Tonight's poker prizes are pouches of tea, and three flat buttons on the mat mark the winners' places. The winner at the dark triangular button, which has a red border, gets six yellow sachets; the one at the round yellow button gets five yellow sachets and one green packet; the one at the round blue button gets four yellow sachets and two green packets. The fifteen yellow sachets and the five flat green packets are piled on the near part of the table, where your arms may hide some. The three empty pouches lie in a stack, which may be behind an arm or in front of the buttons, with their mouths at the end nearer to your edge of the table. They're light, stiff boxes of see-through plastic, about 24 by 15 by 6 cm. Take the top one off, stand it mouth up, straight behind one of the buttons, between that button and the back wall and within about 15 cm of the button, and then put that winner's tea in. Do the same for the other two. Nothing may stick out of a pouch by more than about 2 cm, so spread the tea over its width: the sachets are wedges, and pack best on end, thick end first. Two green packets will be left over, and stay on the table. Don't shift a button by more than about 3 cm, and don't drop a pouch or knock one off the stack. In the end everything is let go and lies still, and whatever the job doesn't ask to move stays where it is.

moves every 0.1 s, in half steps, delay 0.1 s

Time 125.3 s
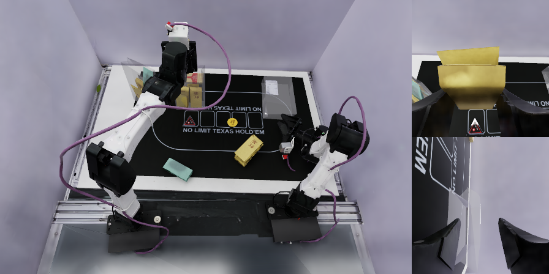C561 R586718390419506558495400503057 L484639412505516599600495496053

L520520587514496507490
L510492554514496501490
L501462533519496498490
L495450519520496496490
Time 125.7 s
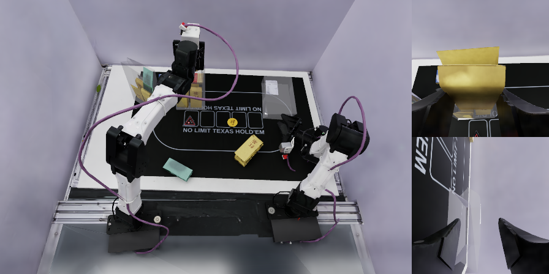C561 R586718390419506558495400503057 L488647420505519598600499495053

L493452516520496496490
L494460515519496498490
L494464515516496497490
L493472514514496499490
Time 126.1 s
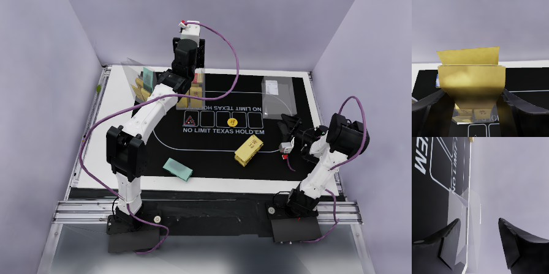C561 R586718390419506558495400503057 L488644421505515599600499495053

L495480509509498498490
L496494508
L498504504
L503508503
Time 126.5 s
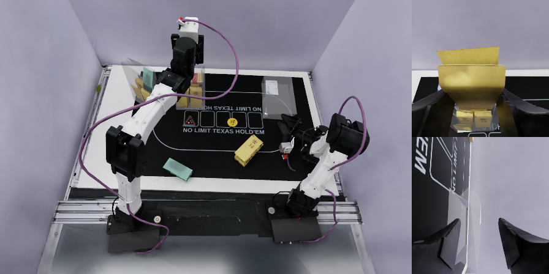C561 R586718390419506558495400503057 L487641422503510599600498497053

L503510500
L504508499
L503504497
L503504497
